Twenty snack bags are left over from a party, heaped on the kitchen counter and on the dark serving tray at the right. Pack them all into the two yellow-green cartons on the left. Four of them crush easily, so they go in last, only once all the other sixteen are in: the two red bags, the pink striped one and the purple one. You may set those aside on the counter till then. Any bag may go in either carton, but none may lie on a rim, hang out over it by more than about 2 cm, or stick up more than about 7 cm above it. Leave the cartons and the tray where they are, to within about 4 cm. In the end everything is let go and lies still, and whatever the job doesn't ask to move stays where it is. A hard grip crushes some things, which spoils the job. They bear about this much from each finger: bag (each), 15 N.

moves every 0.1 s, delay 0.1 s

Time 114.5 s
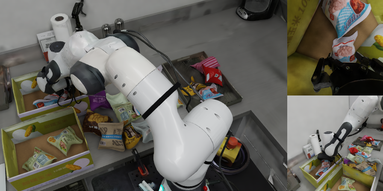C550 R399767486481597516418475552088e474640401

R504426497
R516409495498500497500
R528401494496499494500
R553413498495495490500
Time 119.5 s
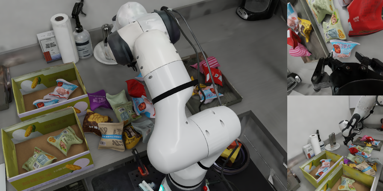C550 R504761514533594500406533502088e501632418

R503512504
R502512505
R502512505
R502512505
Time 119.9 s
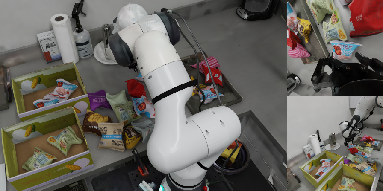C550 R505764514534594499406534502088e501634418

R502513506
R502513506502500502500
R502513506502500502500
R502513506502499503500
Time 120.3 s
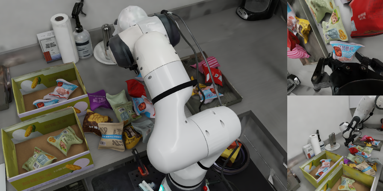C550 R506767514534594498406534502088e501636419

R502513507503499503500
R502513506502500503500
R502513506502500503500
R500510506502500503500
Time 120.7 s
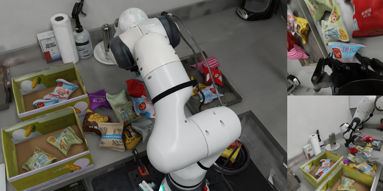C550 R507769514534594499406534502088e502638419

R499508506502500503500
R498506505502500503500
R497504505502500503500
R497504505502500503500
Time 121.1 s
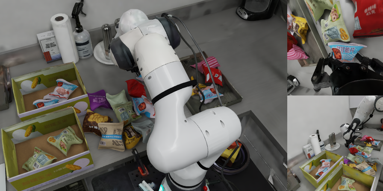C550 R508771514535594499406535502088e502639420

R497504505502500503500
R497504503501500503500
R498503502
R498502501
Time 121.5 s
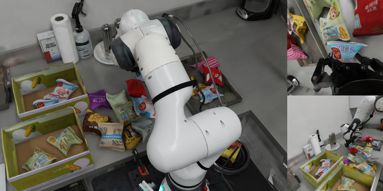C550 R508771515533594500406533502088e502640420

hold
hold
hold
hold
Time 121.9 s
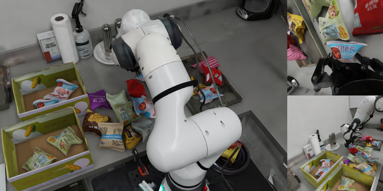C550 R507772516532595500405532503088e503640420

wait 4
R501499499
hold
hold
R501499499500500499493
R501500499500500499493
R501500499500500499495
